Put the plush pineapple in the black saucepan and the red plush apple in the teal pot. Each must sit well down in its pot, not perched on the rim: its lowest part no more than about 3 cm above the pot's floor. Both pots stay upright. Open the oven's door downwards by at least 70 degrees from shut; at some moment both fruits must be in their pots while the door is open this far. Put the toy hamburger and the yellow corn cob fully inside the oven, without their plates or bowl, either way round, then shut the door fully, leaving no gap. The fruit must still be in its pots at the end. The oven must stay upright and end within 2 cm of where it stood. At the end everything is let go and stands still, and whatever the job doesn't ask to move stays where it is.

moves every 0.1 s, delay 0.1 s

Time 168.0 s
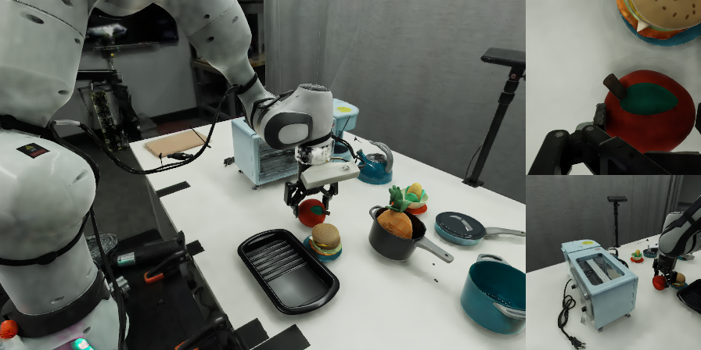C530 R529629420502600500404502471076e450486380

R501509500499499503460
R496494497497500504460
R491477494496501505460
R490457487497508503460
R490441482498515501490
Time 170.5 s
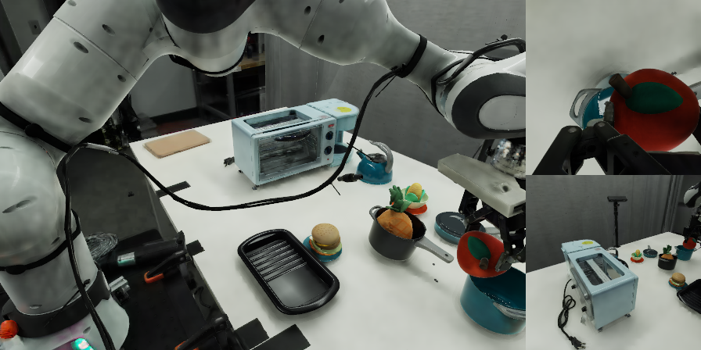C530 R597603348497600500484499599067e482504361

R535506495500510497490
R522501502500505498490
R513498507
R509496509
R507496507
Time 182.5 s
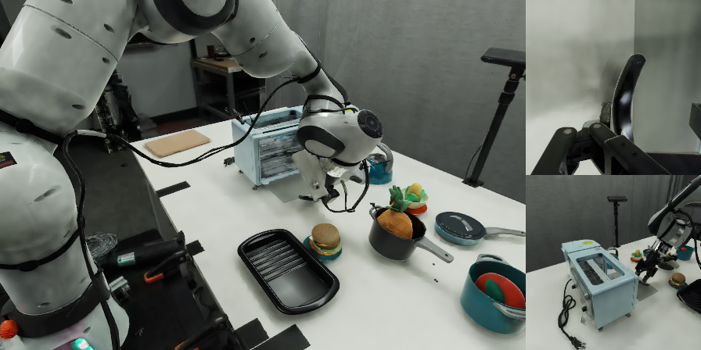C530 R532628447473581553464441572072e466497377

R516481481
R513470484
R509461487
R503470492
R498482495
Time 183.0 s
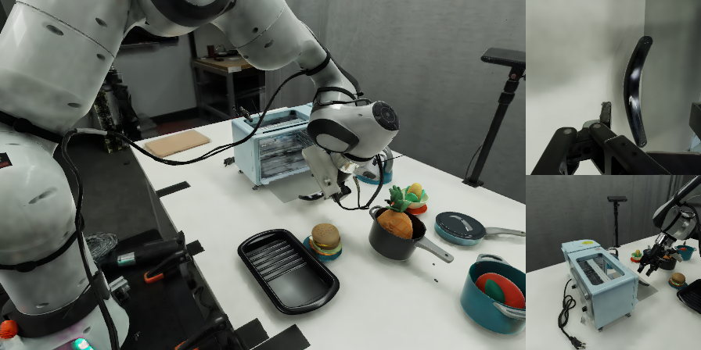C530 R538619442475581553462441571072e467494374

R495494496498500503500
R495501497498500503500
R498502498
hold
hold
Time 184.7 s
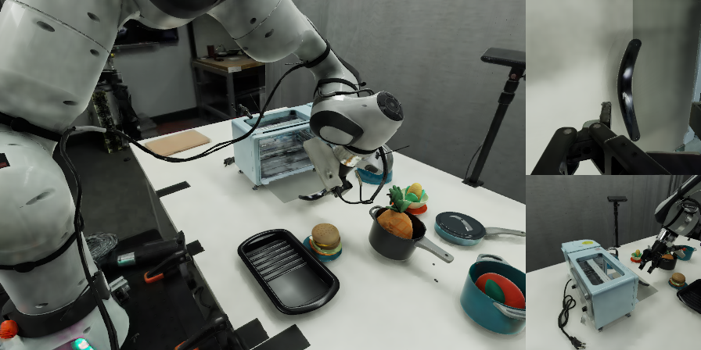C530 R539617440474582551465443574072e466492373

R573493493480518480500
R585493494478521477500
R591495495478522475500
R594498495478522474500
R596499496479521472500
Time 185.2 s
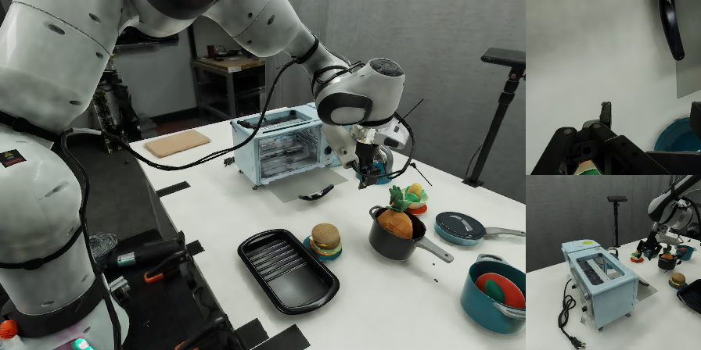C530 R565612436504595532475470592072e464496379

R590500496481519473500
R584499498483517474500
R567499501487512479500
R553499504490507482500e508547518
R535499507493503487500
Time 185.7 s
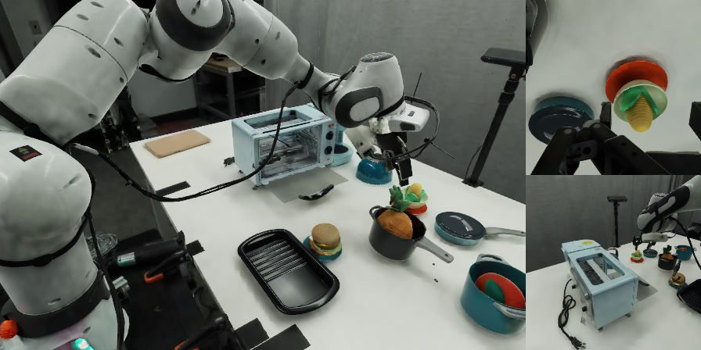C530 R592611432534594507494495600072e465511389

R522498507496501491500
R513497506497500494500
R509495505498499495500
R507495504498499496500
R506496504499499497500
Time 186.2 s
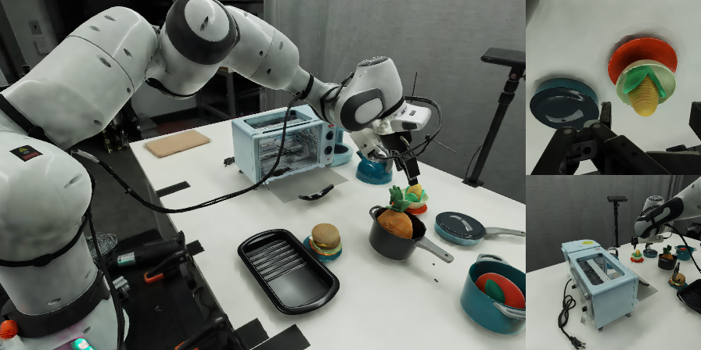C530 R598611433541591502497499600072e466517391

R504498504499499497500
R502500503
R501501502
hold
hold
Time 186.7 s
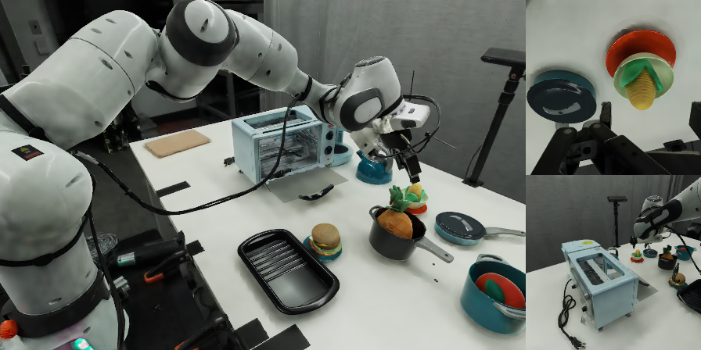C530 R599610434543590502496500600072e466519392

hold
hold
hold
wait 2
R510511504
R522523508501500500500
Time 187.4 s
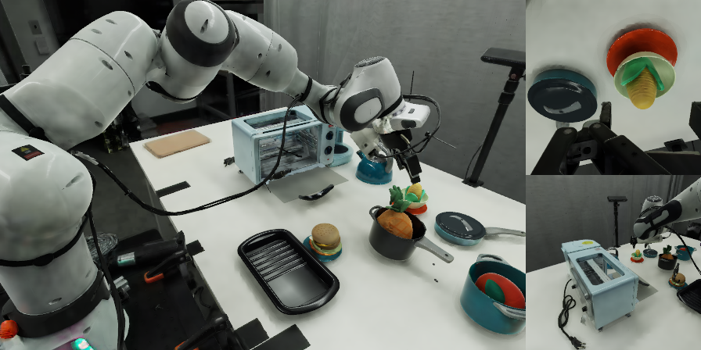C530 R599610434544590501496501600072e466520392

R526535507
R526544505
R520544502
R514538501
R507523503
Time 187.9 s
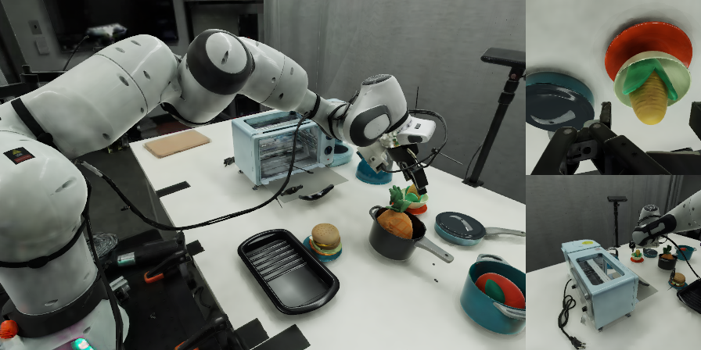C530 R606621433545589501496501600072e472531390

R503511504
R501503505502500502460
R500500504502499502460
R500500502502500502460
R499502501501500503460
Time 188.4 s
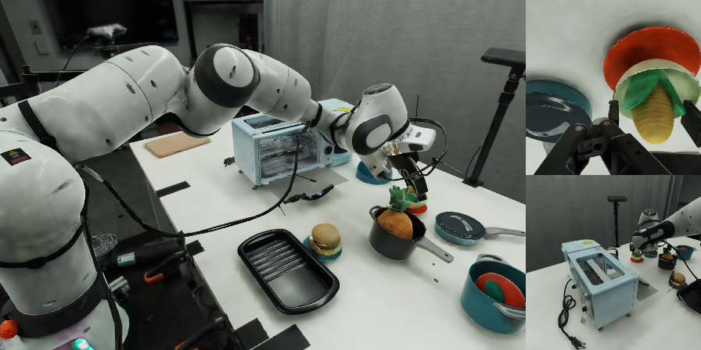C530 R608625434545589501496501600056e474536389

R494485499501500504460
R489467497501500506460
R486455499504501506460
R483447500506502506490
R467456503515508510490
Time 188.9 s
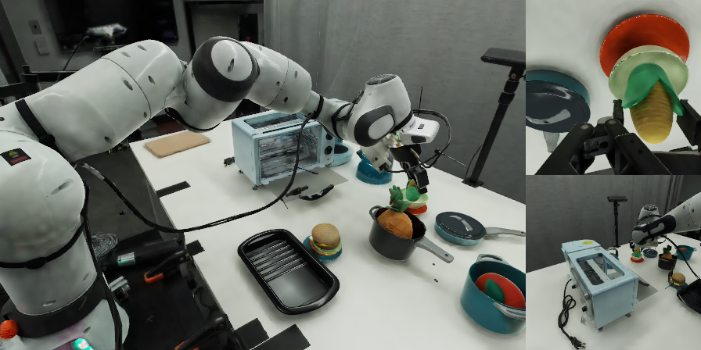C530 R608618435544590503497498600052e474531388

R451469508523512514490
R433479514531517521490
R421482518536520525490
R415483522538522530490e482423471
R411483523538523533490e485428465
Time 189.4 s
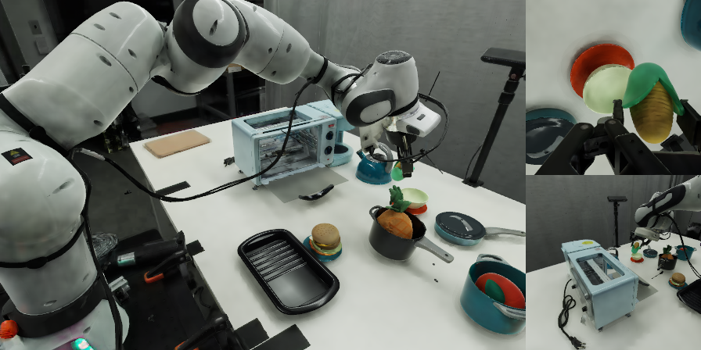C530 R596608442531591527520466592052e470515386

R411484523536522536490
R411485522535521539490
R411489522532520541490
R413493522531520543490
R414498522528518545490
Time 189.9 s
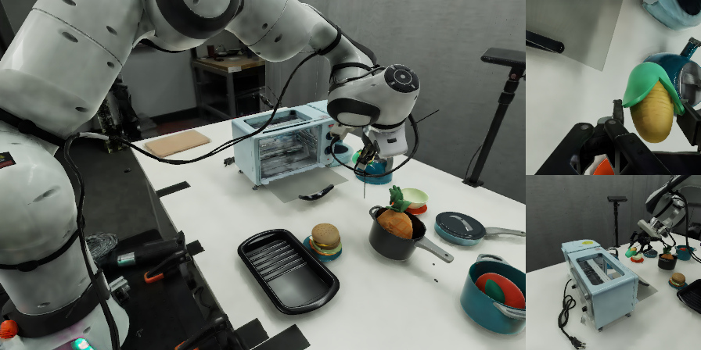C530 R570605453505578563564449558052e469499377

R415502521526516547490
R419505519523513547490
R424506518520511547490
R436508513515507538490
R446512510510505530490
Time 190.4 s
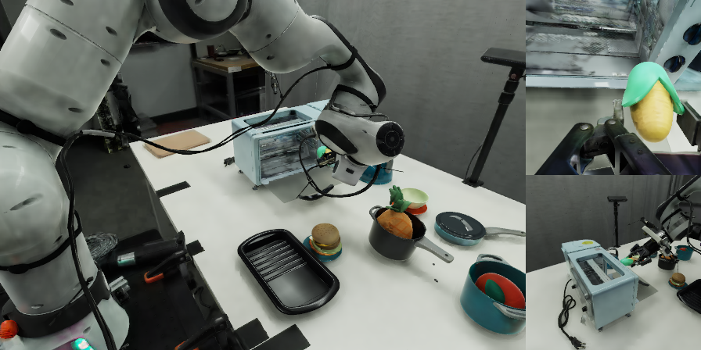C530 R543607462482549585593482531052e472498371

R463510506506503519490
R475505503503501511490
R484499501501500506490
R489496499501500505490
R490496499501500504490
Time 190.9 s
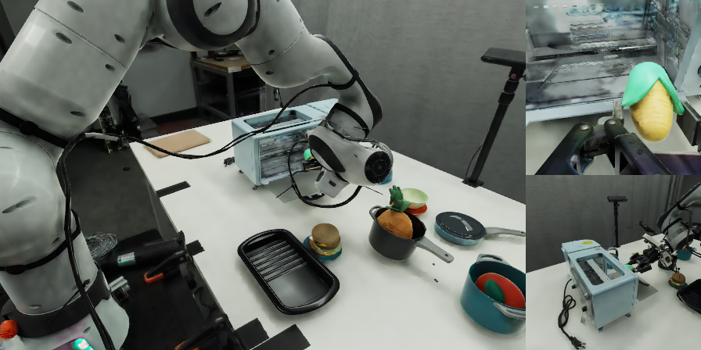C530 R535611464476540589596497527052e474500371

R490496499500500503490
R491497498
R492498498
R494497498
R496497498
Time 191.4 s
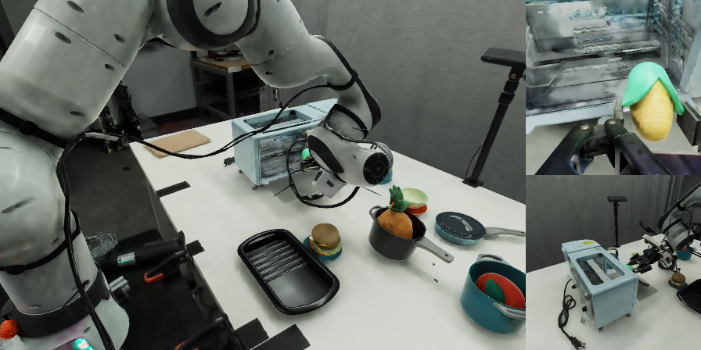C530 R533611464475539589596500527052e474500370

R498497498
R500498499
R500500499
hold
R501502500
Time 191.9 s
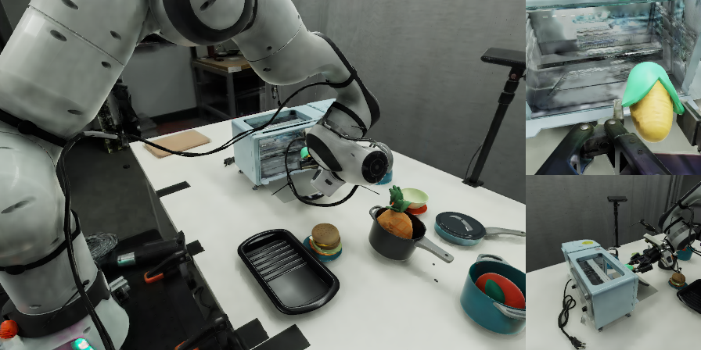C530 R532609464475539589596500527052e473498370

R501502500
R501502500
R501502500
R501502500
R501502500
R501502500
R500507517499501500490
R499513533499503499490
R494518551
R490521564
R489523569
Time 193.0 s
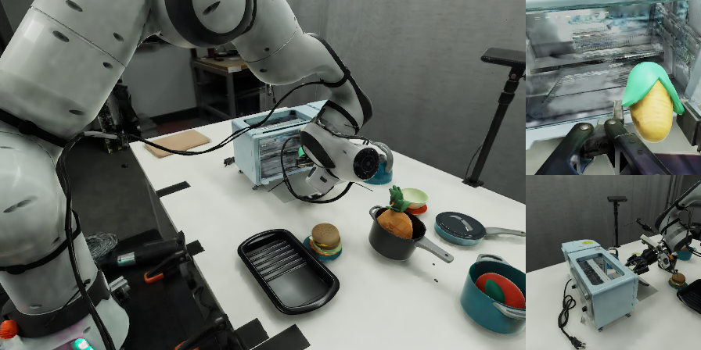C530 R530611471477540589597500525052e473500372

R490523569
R495521558
R499520546
R502520534501501500490
R502520527
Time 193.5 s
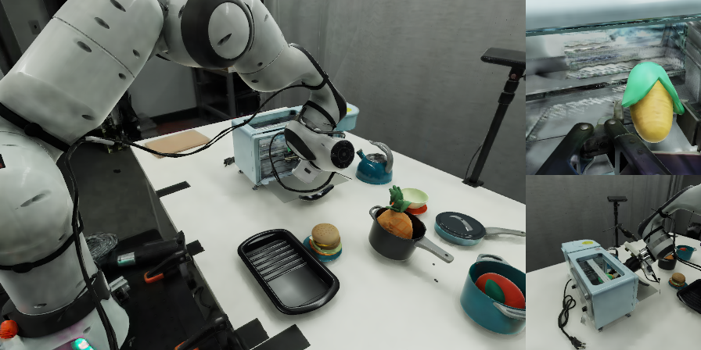C530 R522617491476541588597500526052e471508381

R503516519502500501490
R503512514
R503508511
R501504510502499501490
R501503509502499501514
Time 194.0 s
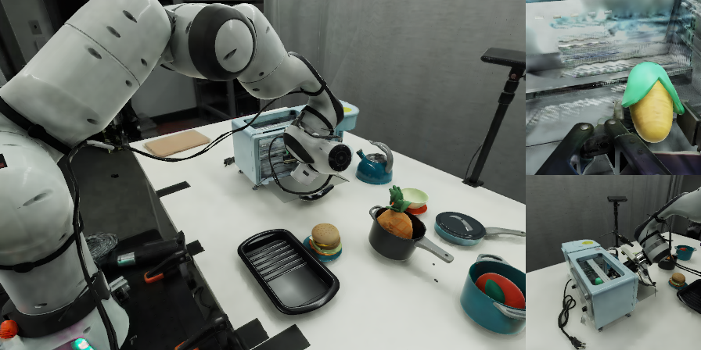C530 R522621494476540588596500527052e472512383

R501503509502499501510
R500504508502499501510
R500504508
R499496493
R498486477501498502500
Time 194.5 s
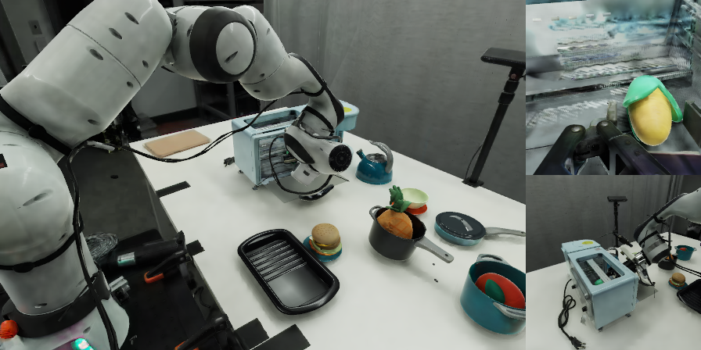C530 R522621495475539589596500527063e472512383

R505472455
R510461436500499500500
R511456417499502499500
R508455406498505498500
R498467398497510497500
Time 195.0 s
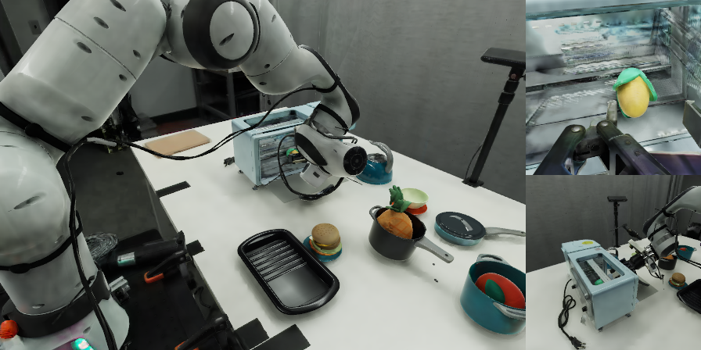C530 R529613481476537590597501525063e473505377

R488478395496512496500
R481488394496514497500
R479493394496516497500
R480495394496517498521
R481496394496517498521e474456454
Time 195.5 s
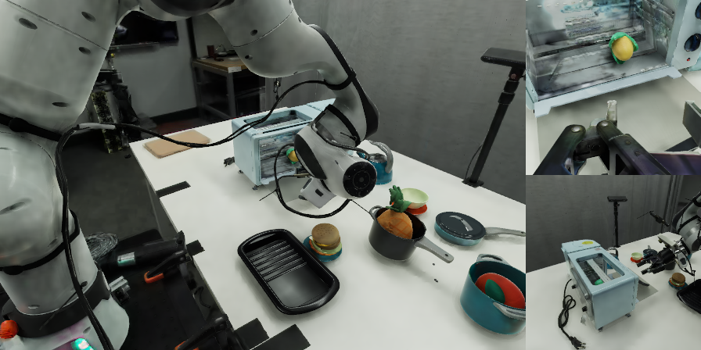C530 R532610446492542591600501509064e469488363

R483495395496517498519e475461455
R484495396496517497510
R485496397497517497500
R484496400497517497500
R484496409498516497500
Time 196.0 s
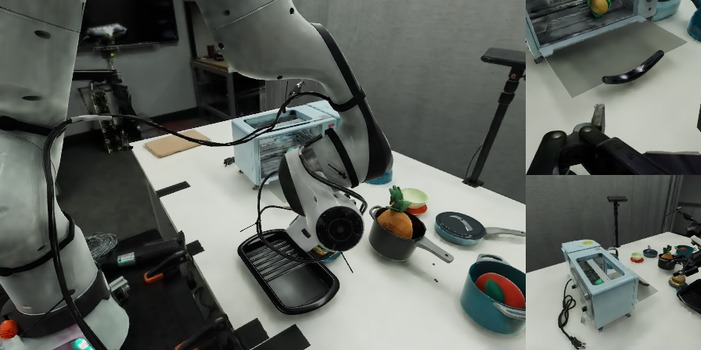C530 R532613408511547588599501487084e465479349

R485495417499514497500
R487496438499511498500
R488497455498508499500
R488496477499504499500
R488494491
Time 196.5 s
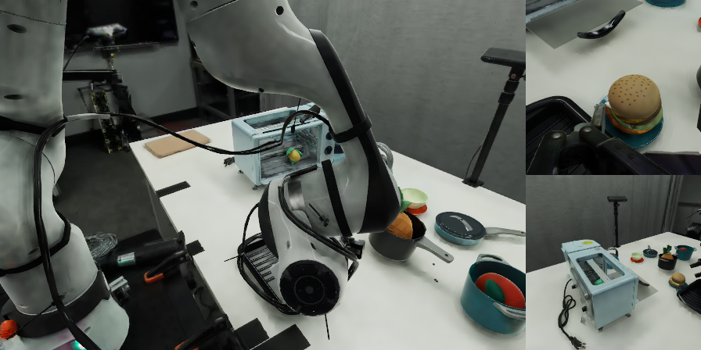C530 R532615381525549583595501470084e463476341

R488493497
R488493497
R488493497
R488493497
R490493497
R493494497
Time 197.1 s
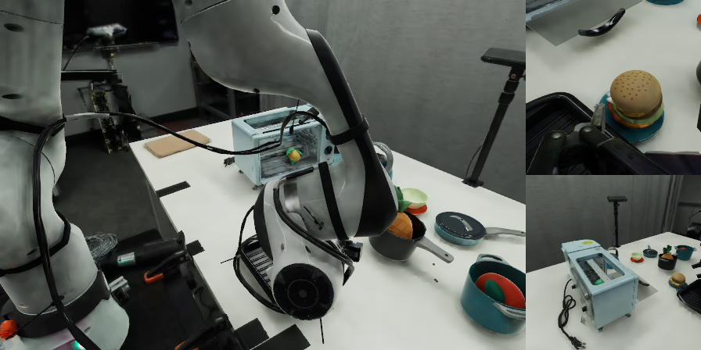C530 R529614380526549583595501470084e462475340

R496496498
R499498498
hold
R501502499
R501503499
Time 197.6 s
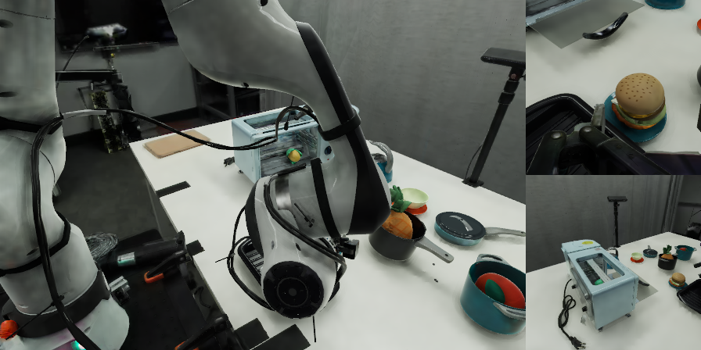C530 R528613379527549583595500470084e461474340

R501503500
R501503500
R501503500
R501503500
R501503500
R501503500
R508513508499501500500
R515523515499502499500
R518531527
R519537537
R516536539
R515532538
R513526532
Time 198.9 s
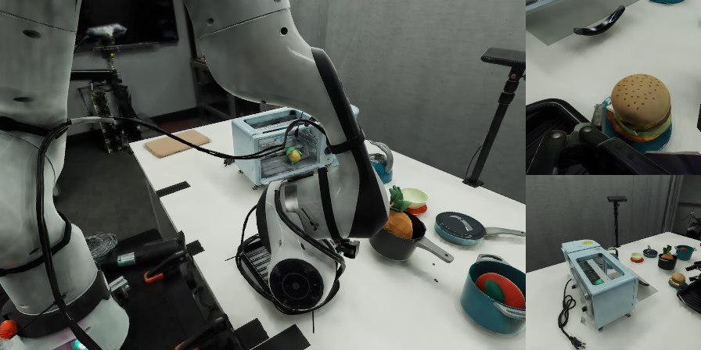C530 R532621388528549582595499468084e467479345

R512521527499500500500
R509515518
R507509512500500501500
R505506508500500501460
R503504507501500501460
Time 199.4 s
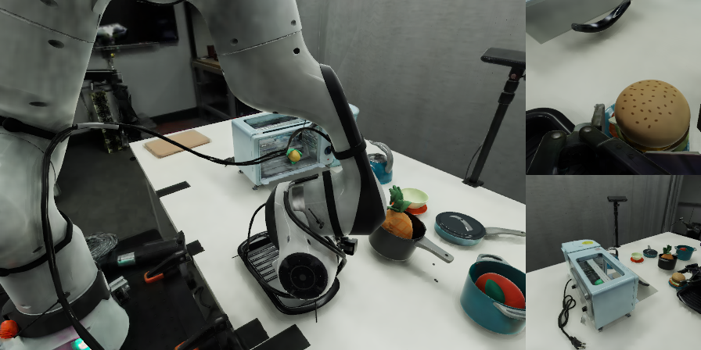C530 R533627395527550582595499470082e471484349

R503503507501500501460
R502503506501500501460
R499487506499499502460
R495472506498498504460
R493460519498492504460
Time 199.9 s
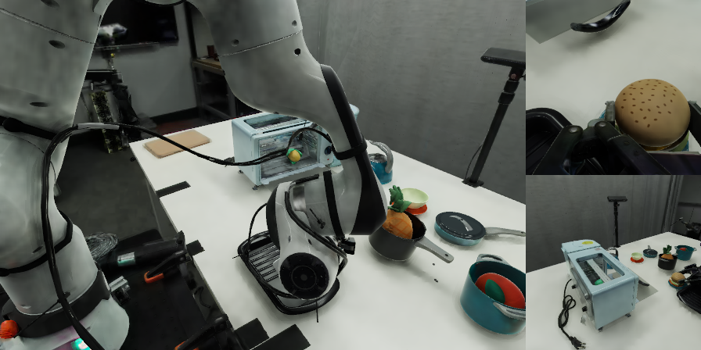C530 R534626395526550582595499470066e471484349

R492450532498486504490
R489447553498478503490
R488448569498472503490
R488461583499468503490
R488474591500467503490
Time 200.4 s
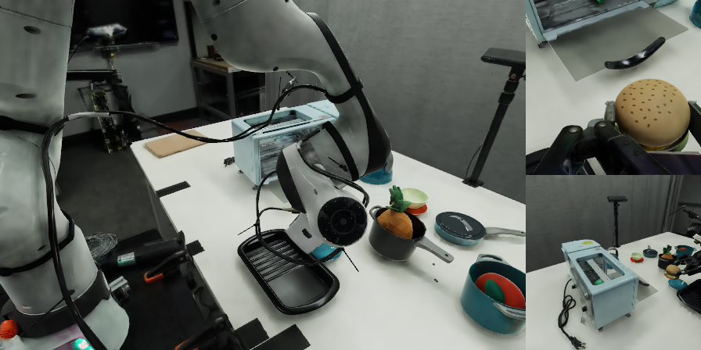C530 R530611410504552585600500495066e463478350

R486488594502466504490
R486500594503466504490
R487508588503468505490
R488512583503470505490
R491512570503478504490
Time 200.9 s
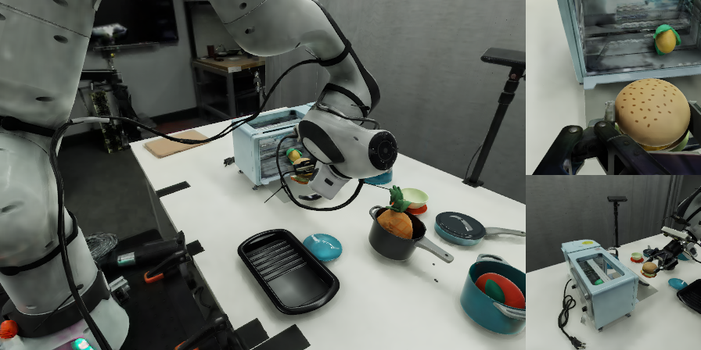C530 R523603443468551580593499538066e466484359

R493510559502484502490
R497506538501491502490
R499502521500495503490
R500499510500497503490
R500498504500498504490
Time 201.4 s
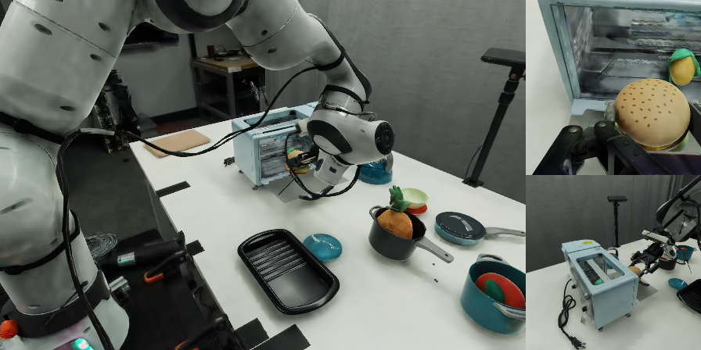C530 R521606459456549575585497552066e471494368

R499498503500498504490
R498498503500499504490
R499499502500499503490
hold
hold
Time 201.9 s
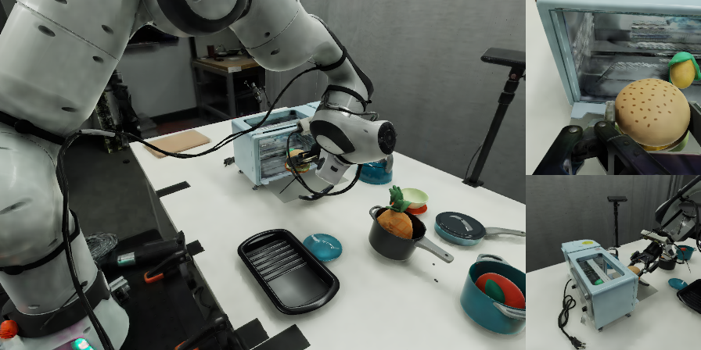C530 R521606460454548575585499553066e472495368

hold
hold
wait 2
R495504516499502499490
R490509532499504499490
R480513549499504499490
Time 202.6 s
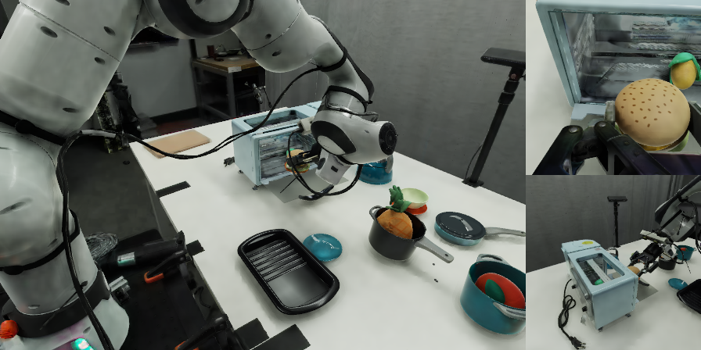C530 R521606461453548574585500553066e472496369

R473517560499504499490
R470517562500503499490
R471515560500503499490
R479514548501503498490
R485513537501503498490
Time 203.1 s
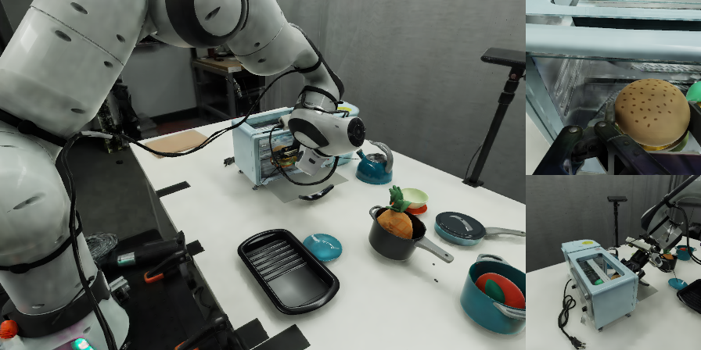C530 R509610480453548574585501553066e469499376

R491514526501503498490
R495515519501503498490
R497512513501503499490
R499508509
R499504506501502499490
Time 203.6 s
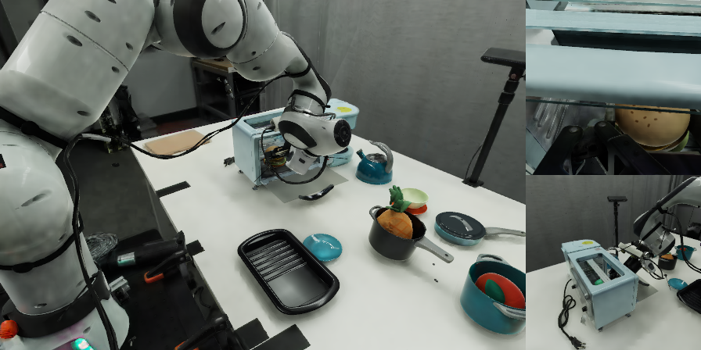C530 R504615487453548573584501554066e469503380

R498502505501501500490
R498502505501501499514
R497502505501501500514
R497502505501501500514
R498502505501501499508
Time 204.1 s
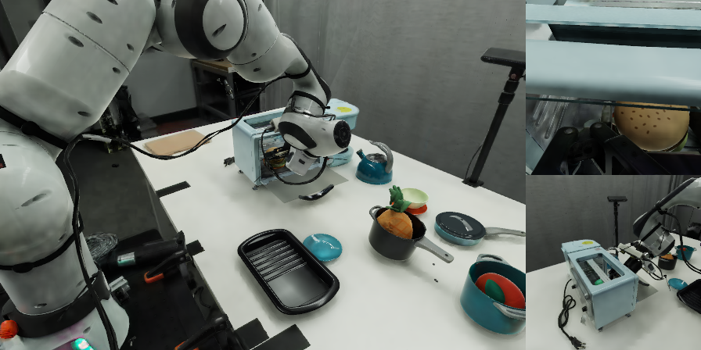C530 R504615488452548573584501554080e469503380

R502495489501499500500
R506489472501498501500
R517483455
R527479441
R531475433
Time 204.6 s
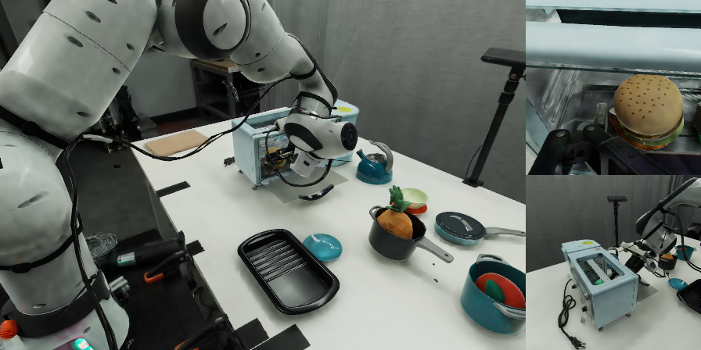C530 R507614482451547573584502555080e470503378

R530473430
R525479444500500498500
R520485458500502497500
R507491476500502496500
R496496487500500497500
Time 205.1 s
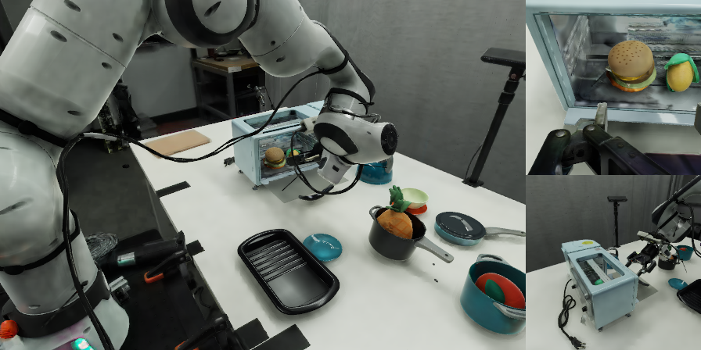C530 R523607463452547574585502553080e474498370

R490497493
R490497494
R490497494
R491497494
R492497494
